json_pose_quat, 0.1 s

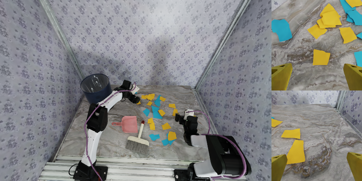R 375 -345 76, 90 -22 -39, -20 -98 7, 93. L 535 52 91, 42 -47 -77, -73 -68 1, 79. Camera -65 9 831, 68 4 -73, 4 -100 -2
{"right": {"position": [0.375, -0.345, 0.076], "rotation": [0.087, 0.830, -0.066, 0.547], "gripper": 0.093}, "left": {"position": [0.535, 0.052, 0.091], "rotation": [0.140, 0.864, -0.376, 0.305], "gripper": 0.079}}

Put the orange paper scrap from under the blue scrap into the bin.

{"right": {"rotation": [0.087, 0.829, -0.066, 0.548]}, "left": {"position": [0.538, 0.030, 0.051], "rotation": [0.156, 0.842, -0.409, 0.317], "gripper": 0.080}}
